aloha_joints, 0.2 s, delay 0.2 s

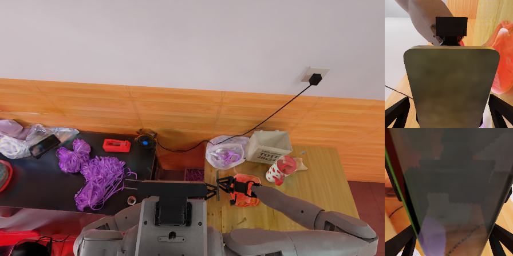R joints -34 -84 87 115 59 22 -43, 319 -204 116, 21 97 -9, 0 9 100, 79. L joints 5 32 -60 -111 -71 -22 -10, 276 -183 115, 10 -99 10, -1 -10 -99, 89. Camera 27 -42 1232, 49 -1 -87, 1 -100 2
[0.079, 0.552, -1.043, -1.946, -1.243, -0.391, -0.173, 0.99, -0.594, -1.465, 1.519, 2.005, 1.033, 0.388, -0.756, 0.87]

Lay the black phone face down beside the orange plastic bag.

[0.083, 0.549, -1.045, -1.941, -1.244, -0.392, -0.172, 0.73, -0.594, -1.465, 1.518, 2.005, 1.032, 0.388, -0.755, 0.74]
